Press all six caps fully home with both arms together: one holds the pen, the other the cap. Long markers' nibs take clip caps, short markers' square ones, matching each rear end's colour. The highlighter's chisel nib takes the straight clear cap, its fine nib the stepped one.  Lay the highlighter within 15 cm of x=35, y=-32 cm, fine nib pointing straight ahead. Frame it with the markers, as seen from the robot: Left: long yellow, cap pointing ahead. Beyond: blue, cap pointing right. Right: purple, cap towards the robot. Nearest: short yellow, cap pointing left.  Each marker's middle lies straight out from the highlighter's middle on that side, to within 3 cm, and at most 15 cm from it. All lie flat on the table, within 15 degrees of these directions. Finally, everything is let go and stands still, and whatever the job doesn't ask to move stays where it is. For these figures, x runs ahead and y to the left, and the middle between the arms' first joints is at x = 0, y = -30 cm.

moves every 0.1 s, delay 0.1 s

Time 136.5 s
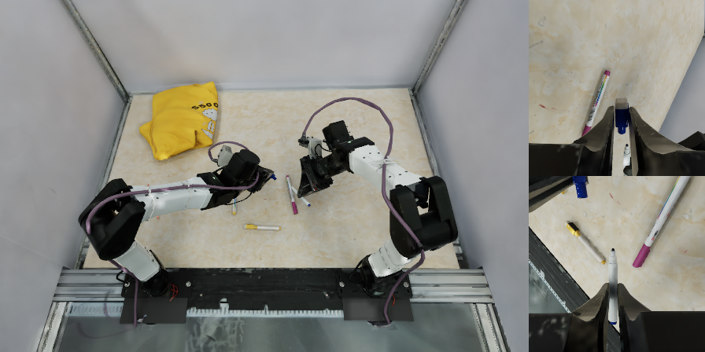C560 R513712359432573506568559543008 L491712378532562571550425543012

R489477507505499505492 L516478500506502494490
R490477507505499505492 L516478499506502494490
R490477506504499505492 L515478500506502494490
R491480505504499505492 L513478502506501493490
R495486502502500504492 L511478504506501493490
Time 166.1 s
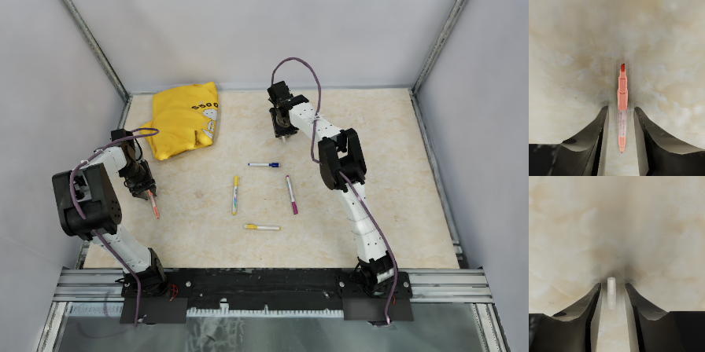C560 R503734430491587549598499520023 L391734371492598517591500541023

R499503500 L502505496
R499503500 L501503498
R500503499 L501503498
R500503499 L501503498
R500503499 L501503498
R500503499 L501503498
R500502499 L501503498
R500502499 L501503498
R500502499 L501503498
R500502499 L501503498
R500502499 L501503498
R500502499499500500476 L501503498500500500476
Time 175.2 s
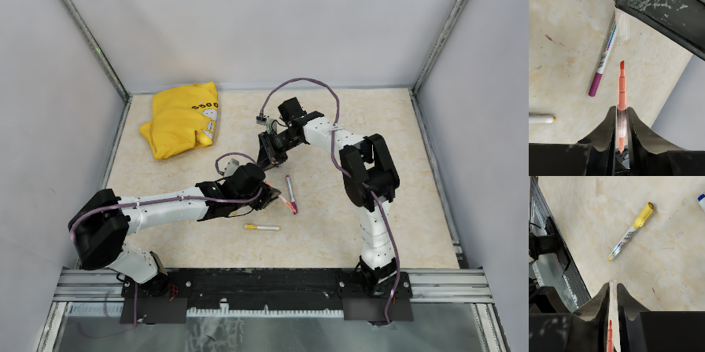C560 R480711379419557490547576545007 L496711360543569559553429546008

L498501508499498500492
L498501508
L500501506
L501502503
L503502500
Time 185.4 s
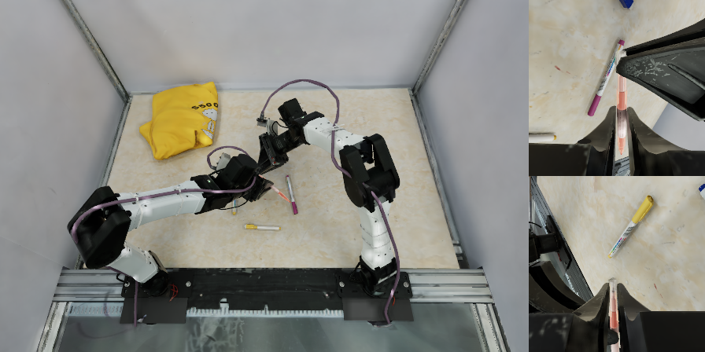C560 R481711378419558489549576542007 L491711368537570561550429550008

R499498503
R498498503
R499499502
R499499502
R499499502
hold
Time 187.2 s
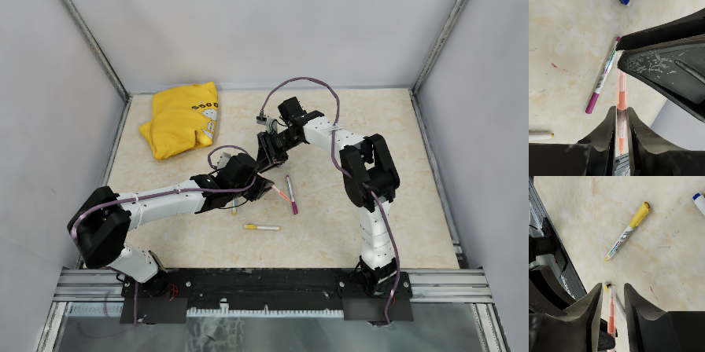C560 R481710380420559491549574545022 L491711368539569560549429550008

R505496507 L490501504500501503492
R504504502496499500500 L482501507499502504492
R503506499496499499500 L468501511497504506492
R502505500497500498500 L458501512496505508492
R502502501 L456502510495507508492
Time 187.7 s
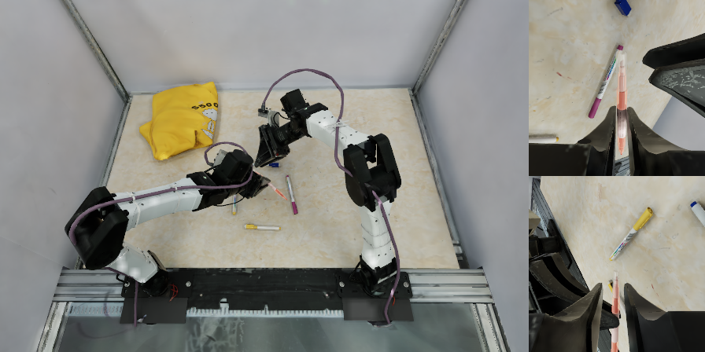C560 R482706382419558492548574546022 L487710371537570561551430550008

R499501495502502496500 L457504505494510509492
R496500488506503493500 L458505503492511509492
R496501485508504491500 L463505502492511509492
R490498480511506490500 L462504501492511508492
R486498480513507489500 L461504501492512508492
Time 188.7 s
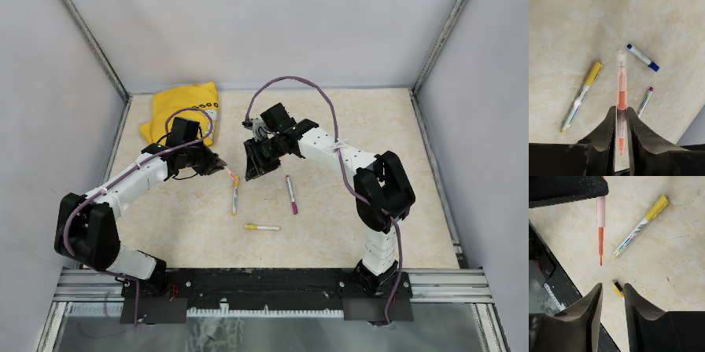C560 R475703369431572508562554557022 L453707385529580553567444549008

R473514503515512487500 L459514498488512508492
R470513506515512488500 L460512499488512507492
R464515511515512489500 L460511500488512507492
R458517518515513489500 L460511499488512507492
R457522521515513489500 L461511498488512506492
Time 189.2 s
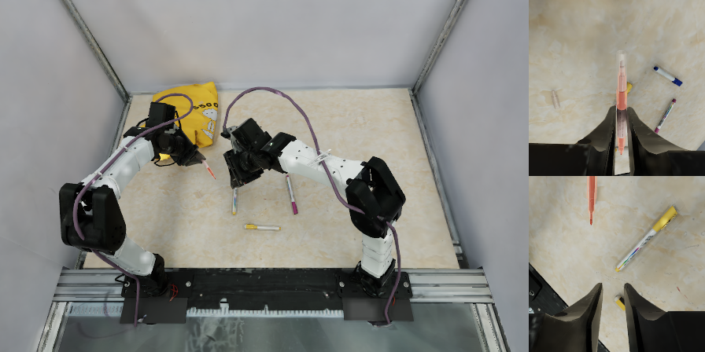C560 R464705366441578523571536561022 L436707391523586545576455547008

R458525520514513489500 L460511497488511506492
R460524519513512489500 L459510498488511505492
R463522519512512490500 L461510497488511505492
R464523518511512489500 L462510497488511504492
R465526515511511489500 L464510496488510504492
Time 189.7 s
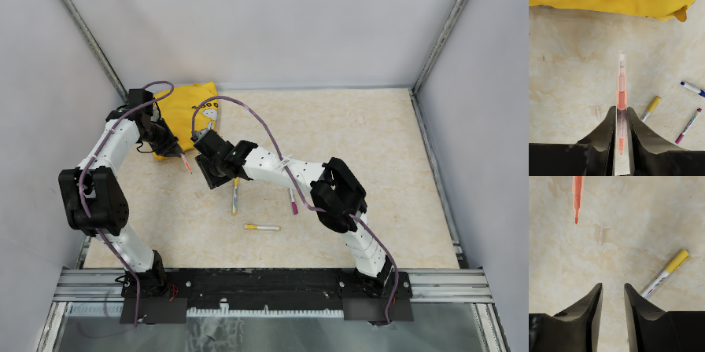C560 R446709370451578539578519560022 L419707396517591539584466543008

R465528514510511488500 L466510496488510504492
R474531510508510489500 L466510496488509503492
R484531508506509490500 L468510495489508503492
R495531506505508490500 L471511493489507503492
R497526508504508492500 L476511491489506502492
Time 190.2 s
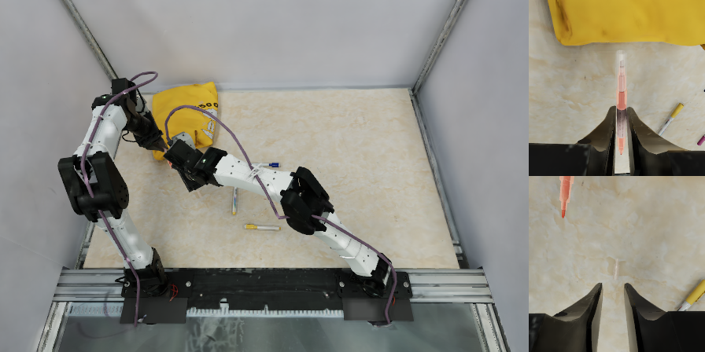C560 R432715373459577549582508557022 L406706401513594533589474538008

R496523507504507494500 L481510491490505502492
R497521504503506495500 L486511490491504501492
R500522502503505495500 L488511489491503500492
R500522502502505496500 L489511489491502499492
R500522502502505497500 L489510491492502499492
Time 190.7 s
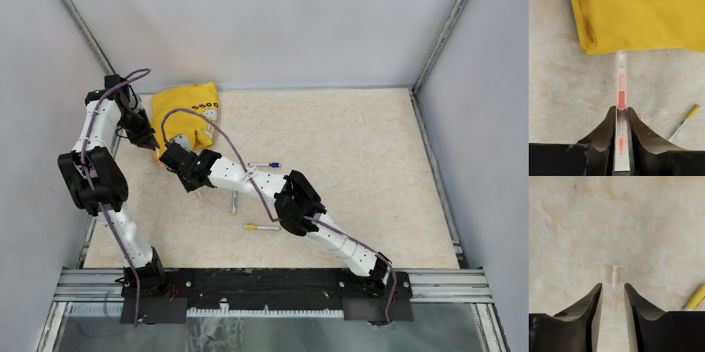C560 R431717374463577551583503555022 L400706402510595529592480535008

R500524502502505497500 L489511491492502499492
R499526502502505497500 L489511491492502499492
R499527502502504497500 L490511491492502499492
R499527502502504496500 L492511491492501499492
R500527502502504496500 L495511489492501498492
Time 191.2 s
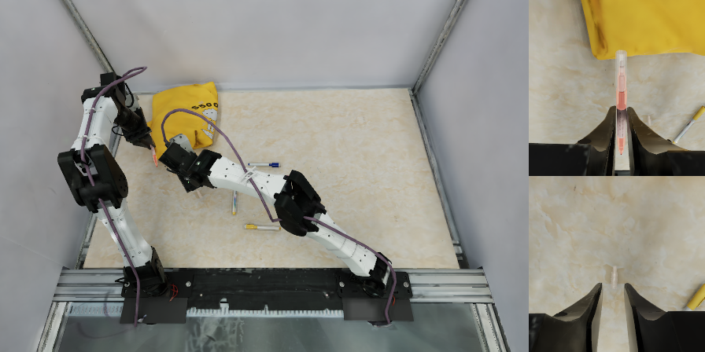C560 R431717375463577552584503555022 L396706403509596528592482533008

R500525502502504496500 L498510489493500498492
R500523502502504497500 L499510489493500498492
R500522502502504497500 L498510490493500498492
R500521501502504497500 L499510490493500497492
R500516500501503498500 L499510491494500497492
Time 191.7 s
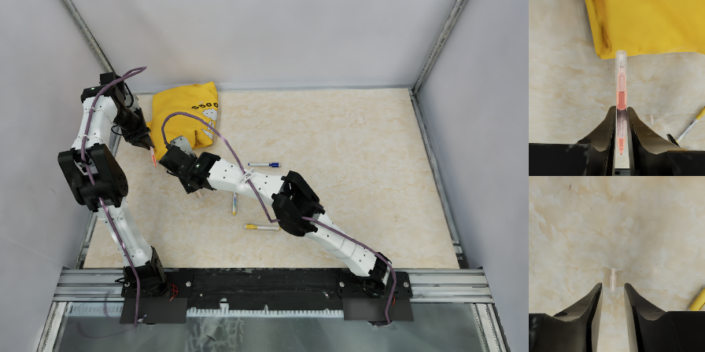C560 R431721375465577553584501554022 L395707403508596526593483533008

R500508500 L499507493496500498492
L501502496
R500495502 L503500498
R500495502 L503500499
R501496501 L503500500
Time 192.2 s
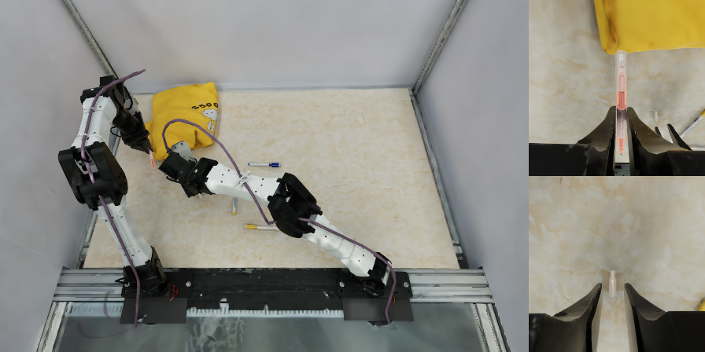C560 R430725375468577555586499552022 L394709401509597521593484534008

R501495501 L503500500
R501495501 L502501500
R501495501
R500495500
R501495501
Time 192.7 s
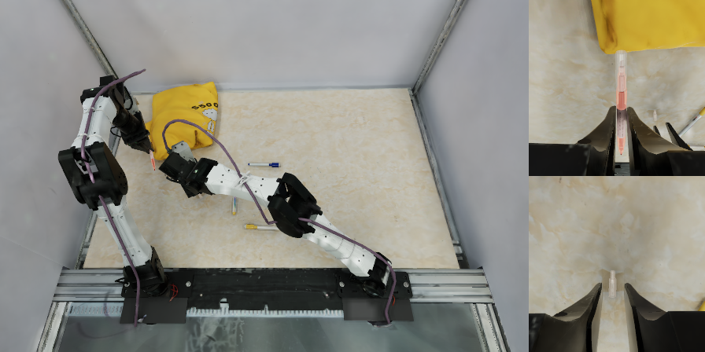C560 R431725375468577555586499552022 L395709401510597521592483534008

R501495501
R500501499500501500500
R500507498500502500500
R500512497
R501516498
R499514498
R497509500501502502500
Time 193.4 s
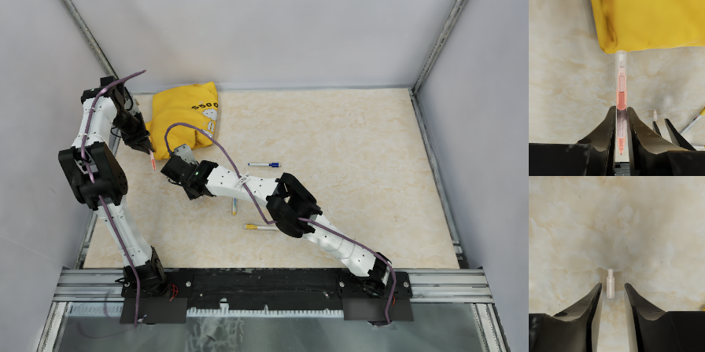C560 R432729374470579554586499551022 L395709401510597521592483534008

R495505500502502502500
R495505501502502502500
R496508500
R497510499
R498509499
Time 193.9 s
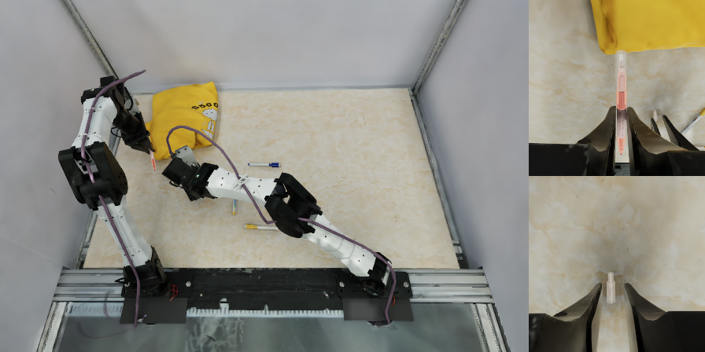C560 R431731374469578555587500550022 L395709401510597521592483534008

R498507498
R498505499
R498505498
R498504498
R498504499
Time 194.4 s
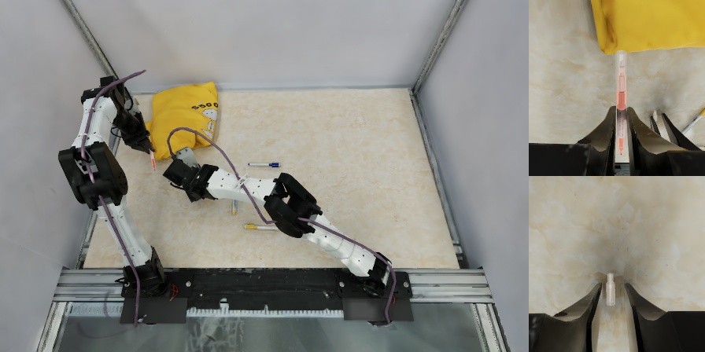C560 R431732374469578555587500549022 L395709401510597521592483534008

R498504498
R498504498
R499505498
R500505498
R501505500
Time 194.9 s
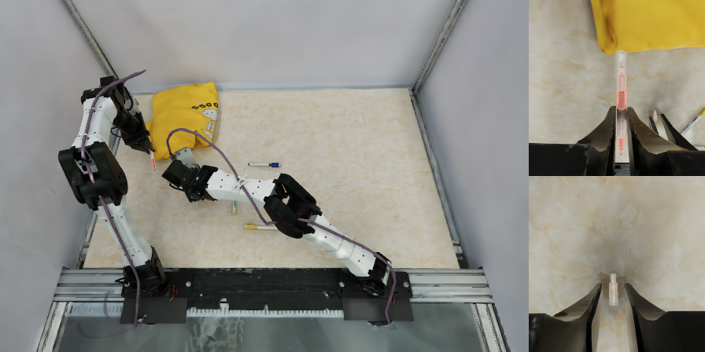C560 R431732374469577556587500549022 L395709401510597521592483534008

R501505500
R501505500
R501505500
R501504500499500499477 L497497496502501502492
R501503500499500500477 L494495493505503504492
R501501500499500500487 L487490486510506508492
R501501500499500500493 L479482483515509513492
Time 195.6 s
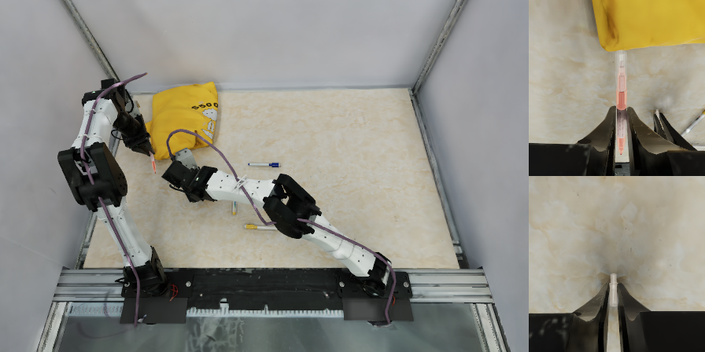C560 R431733374469577556587499549007 L395710398510597521593483533008

R501495500500500500493 L474477484519511517492
R501489500500500500493 L472476488521512520492
R501476500 L477480493520514522492
R501463500 L481484496518515522492
R502456502 L487487501516516522492
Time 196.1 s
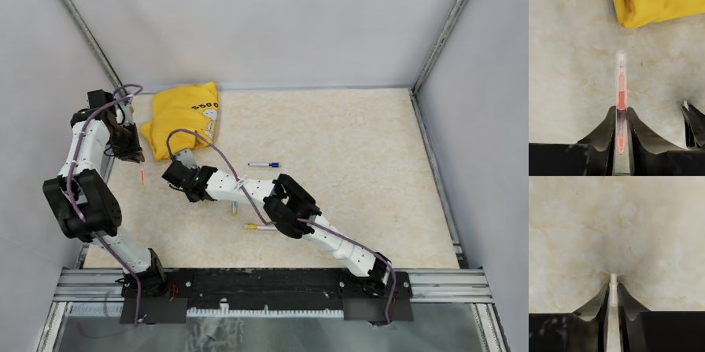C560 R431732374470577556587499549007 L391704388500592539598493517008

R503456504 L493487504515517522492
R512468509498500500493 L500488507515518522492
R519474514497501500493 L506487509514519522492
R524477522496501502493 L511488512514520521492
R528474530496501504493 L513487514513520521492
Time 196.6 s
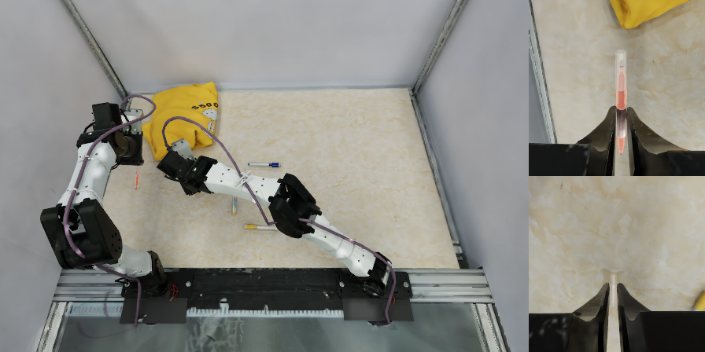C560 R431723376469577556588500548007 L393701385492584554599513495008

R531469534496500506493 L517489515512520520492
R529460534497499508493 L519489515512520519492
R525452532498497511493 L523490515512520518492
R521450530499496513493 L526491515512520518492
R523452529499496513493 L529490515512520517492
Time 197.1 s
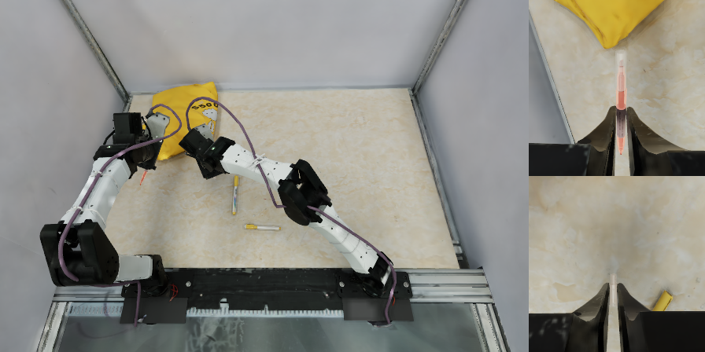C560 R444723388472582551590505543007 L403700386494576565589533470008

R525454530499495513493 L530490516512520516492
R518459522500495511493 L519490514510514512492
R518459520500494511493 L521491513511514512492
R518458518500493512493 L526492512511516512492
R521456518499492513493 L536493509512519513492
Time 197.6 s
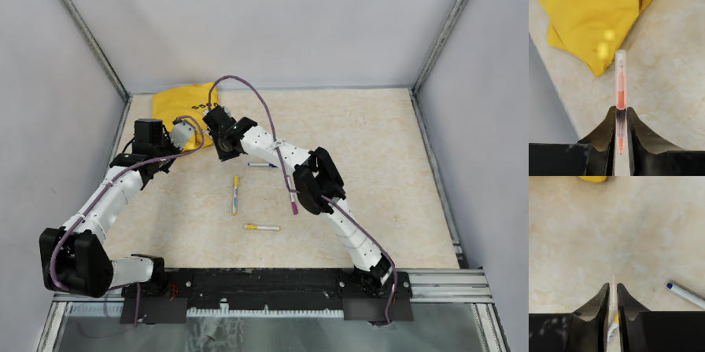C560 R455719399466582547590514541007 L415699388502569572574548452008

R524453519499491515493 L543492509512522513492
R518455516501492513493 L527490510510514510492
R515456511500490513493 L525490510510513509492
R510457505500488514493 L527491510511513509492
R505458498499485515493 L537494506511517510492
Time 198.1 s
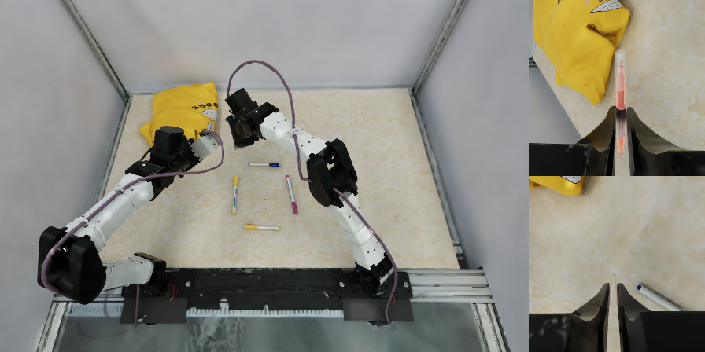C560 R464715406458581541588525541007 L429700387513564575553560440008

R504456496499484516493 L545495503511521510492
R504458496500487513493 L531493505510514508492
R501459493500487512493 L529493504510514507492
R497461489500485512493 L532495501510514507492
R496461489501487511493 L529496501509512506492
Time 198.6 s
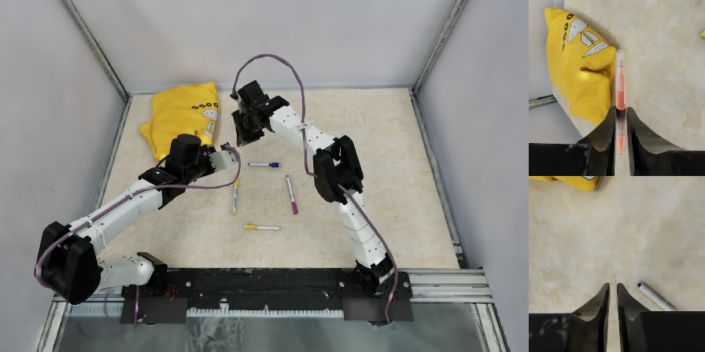C560 R466712407447578532581536547007 L442700386525561576534568435008

R494460488501486512493 L534497499509514506492
R494459489501486512493 L535496499510515506492
R496460490502487511493 L529497501509512506492
R493461488501486511493 L535500498508515506492
R492466485500485511493 L537501498509515507492
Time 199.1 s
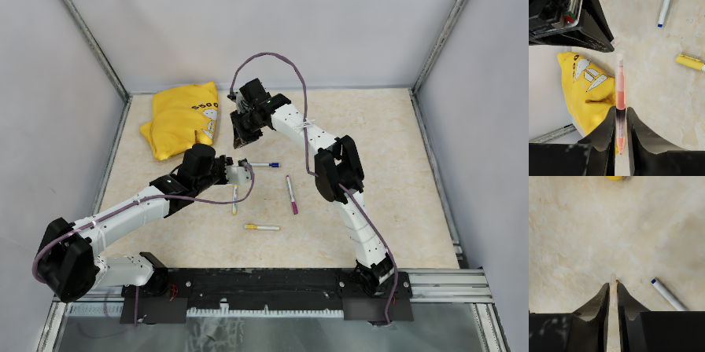C560 R464709403437575521571545554007 L456699381538557573513575435008

R493467487500487510493 L530501499507512505492
R491472484499485511493 L532501495508513505492
R489477479497483510493 L531500494508513504492
R488479477497482510493 L535500490509515505492
R488482476496482510493 L539502486508517505492
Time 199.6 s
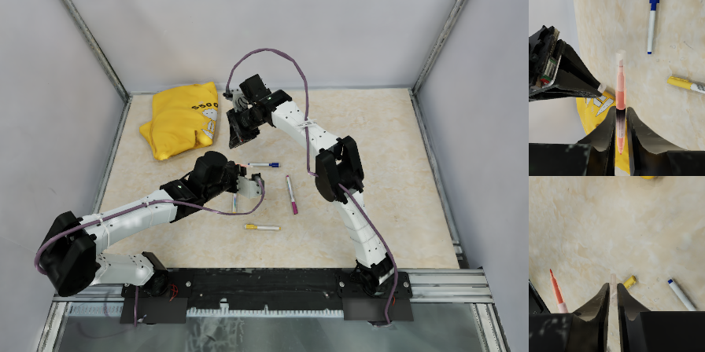C560 R460703399429570512561551561007 L467700377548555569495580440008

R495486476496485508493 L538502486508517505492
R500488475497486507493 L537502486508516504492
R504487478498489507493 L538502485508517504492
R507488479499491506493 L538502485508517504492
R505478485501493507493 L529501491507513502492
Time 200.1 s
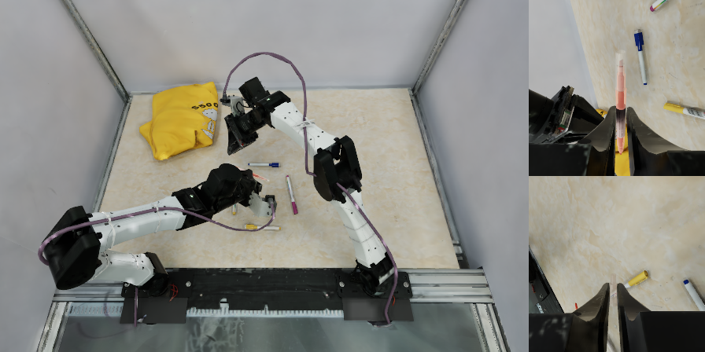C560 R460707393427568499553557563007 L480701369558554561477583449008

R502465492505494509493 L526500493506511502492
R499457496507495510493 L524500495506510501492
R499458496507495510493 L523500495505509501492
R499462495506495509493 L516500502504505500492
R500466495505495508493 L508498508503501499492
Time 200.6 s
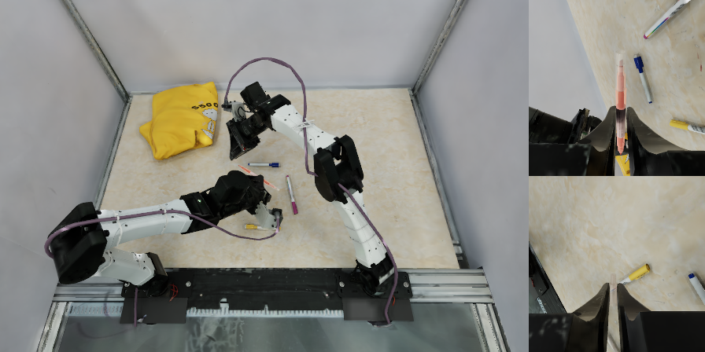C560 R461708391427568497552558562007 L487702365564553555467584457008

R499470495505495507493 L503497512503499499492
R500478497503497505493 L502497512
R500489498501498503493 L501497514502498498492
R501500500 L500497515501497498492
R501505501 L500497514501497498492
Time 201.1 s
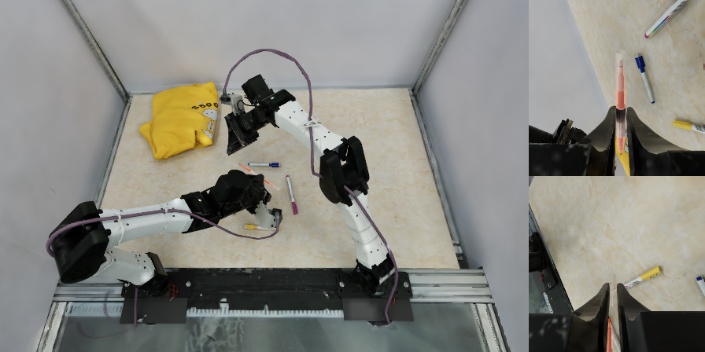C560 R460698389422563497544559568007 L487702366564553556466584458008

R501505502 L502497512501498498492
R501505502 L503497510501499498492
R501506502 L505497508
R500505501 L505497508
R500505501 L505497507
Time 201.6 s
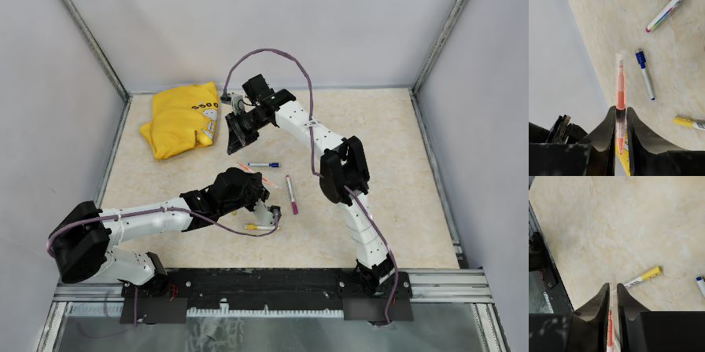C560 R460698390422562497544559568007 L486702368563553557466584458008

R500505501 L505497507
R500505501 L505496507
R500505501 L505494506502499497492
R500505501 L505491505502499497492
R500505501 L504491503502500497492
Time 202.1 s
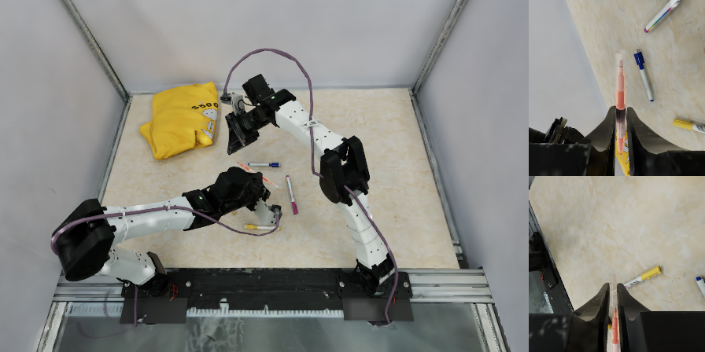C560 R460698390422562497544559568007 L486704369563554557467584457008

R500504501 L503493502
R500504501 L500498500
hold
hold
R500498500
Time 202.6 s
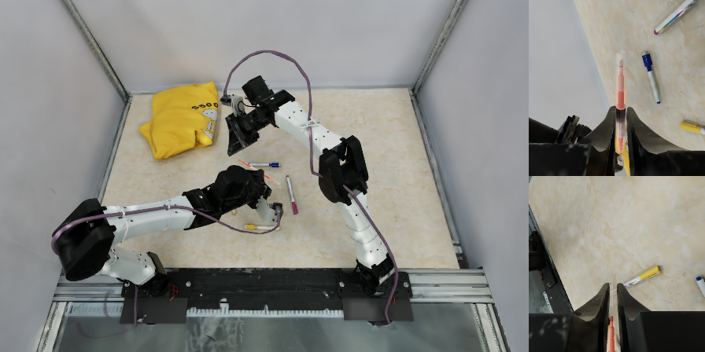C560 R460700390422563496545559567007 L487702370564551558469586459008

R500498500
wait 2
L498501502500499501492
L497501504
L495501506500498501492
L495501506
L497501504
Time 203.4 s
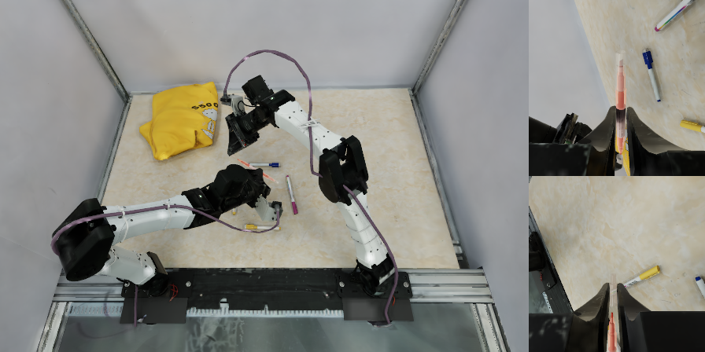C560 R460700390422563496545559567007 L486702371563551559469586458008

L499501502
hold
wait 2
L500498499498501498492
L500496499497503496492
L500496499497502496492
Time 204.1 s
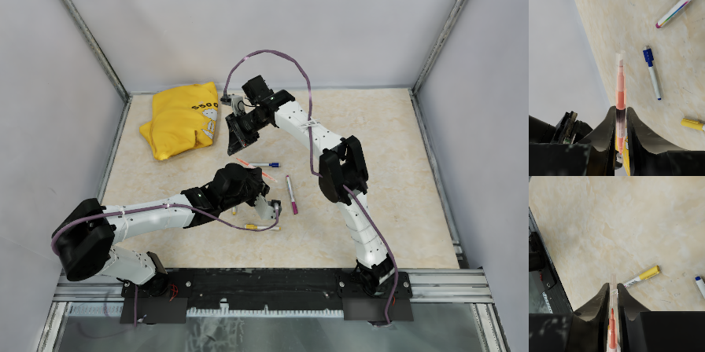C560 R461700390422563496545559567007 L486702372563551559469586458008

L500496498498502497492
L501495497499501497492
L500495497
L499495498
L499495498
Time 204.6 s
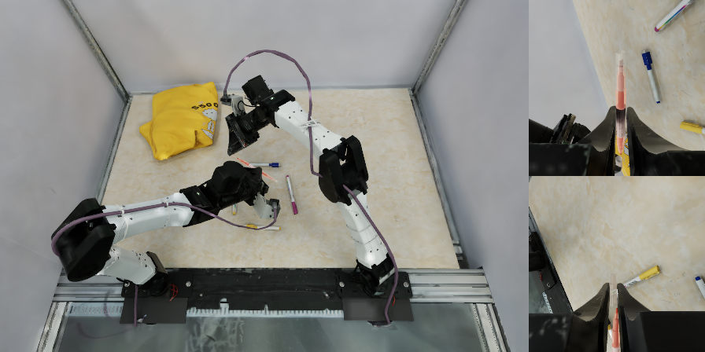C560 R461700390422563496545559567007 L486702372565551556470585457008

L499496498
hold
L499502499
L499503499
L499504499
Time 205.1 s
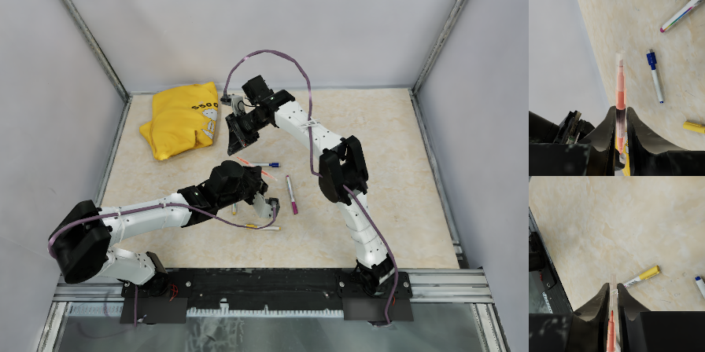C560 R461700390422563496545559567007 L486700372566549557472586458008

L499503499
L499503499
L499503499
L499503499
L500503499
L500503499
L497502502
L495502504499499501492
L494502505
L493502506500498501492
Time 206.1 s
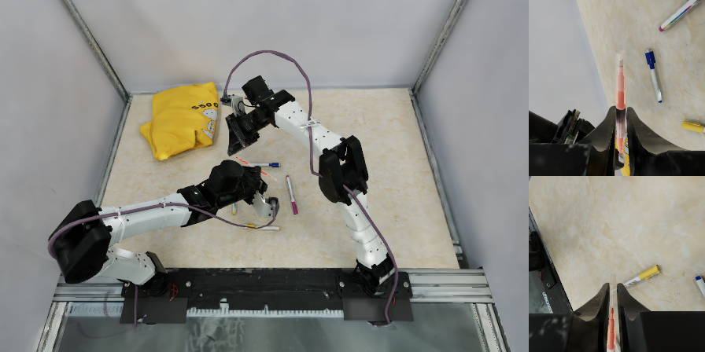C560 R461700390423563496545559567007 L485700372566550557472586456008

L494500506500498500492
L495500506500498500492
L496500505
L497500503
L498500503
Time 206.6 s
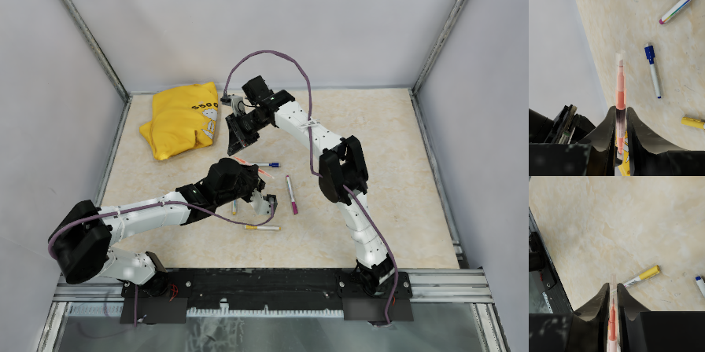C560 R461700390423563496545559567007 L483701374564551557473585455008

L498500502
L498500502
L498500502
L498500502
L498500502
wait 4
L497501503501499501492
L494502506501498502492
L492502507
L491503507
R502501498499500499493 L491503505501498502492
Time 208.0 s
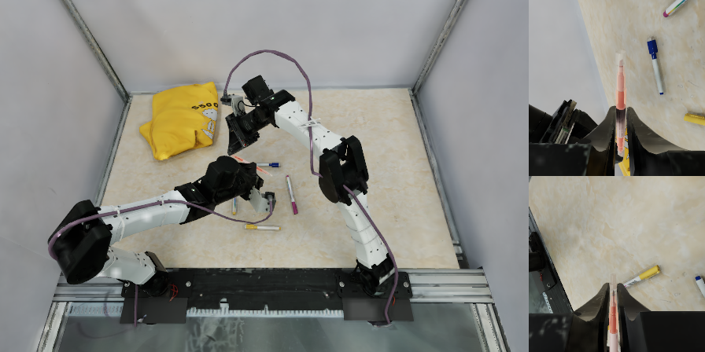C560 R461700390422563497545559567007 L482700376563550559474586455008

R503503497498500498493 L491504504501498503492
R504503496497500498493 L492504503500498503492
R505504494496500498493 L490505504501497503492
R506505492495500497493 L487505506501495504492
R507506491495500497493 L486505507501495504492
R507506491494500496493 L486505506501495504492
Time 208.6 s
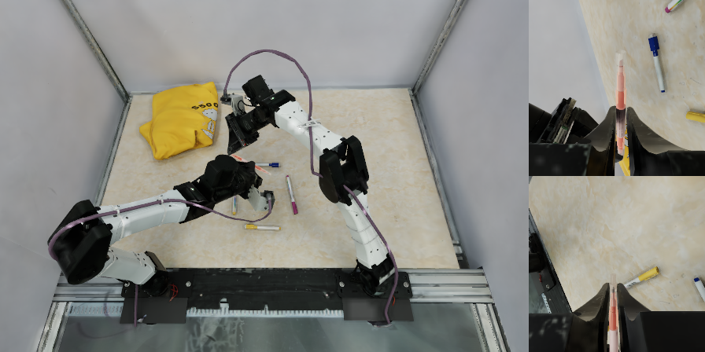C560 R460699390422563497545558568007 L481700376563550559474586456008

R507506492494500496493 L486505506501495504492
R507506491494500496493 L486506506501495504492
R507506491494500496493 L486505506501495504492
R507506491494500496493 L486505506500495504492
R507506491494500496493 L487505506500495504492
R507506492494500496493 L488505505500495503492
R506505493495500497493 L490504504500496503492
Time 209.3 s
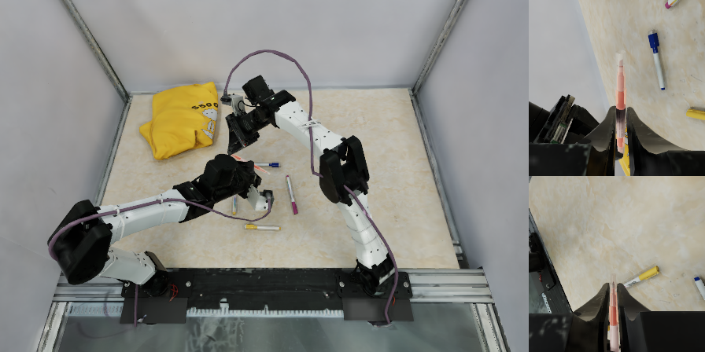C560 R461699390422563497545559567007 L480701377562551560473585456008

R505505493496500497493 L491504503501496503492
R505504494496500497493 L491504503500496503492
R505505493496500497493 L491504503500496502492
R505505494496500497493 L491504503500495502492
R505505494496500497493 L491504503500495502492
